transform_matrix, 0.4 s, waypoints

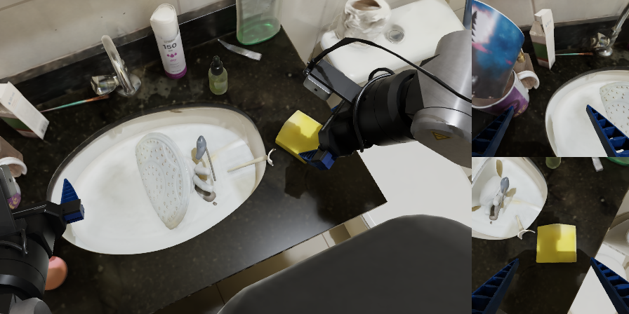R 353 -240 79, 38 22 -90, 49 -87 0, 101. L 442 232 95, 81 -9 -58, -13 -99 -3, 101. Camera 136 19 739, 33 -15 -93, -41 -91 0
right matrix: 0.786 0.487 0.382 0.353 0.436 -0.873 0.218 -0.240 0.439 -0.005 -0.898 0.079; gripper: 0.101
left matrix: 0.574 -0.126 0.809 0.442 -0.096 -0.992 -0.086 0.232 0.813 -0.028 -0.582 0.095; gripper: 0.101

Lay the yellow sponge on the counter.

right matrix: 0.786 0.487 0.381 0.379 0.437 -0.874 0.214 -0.232 0.437 -0.001 -0.899 0.019
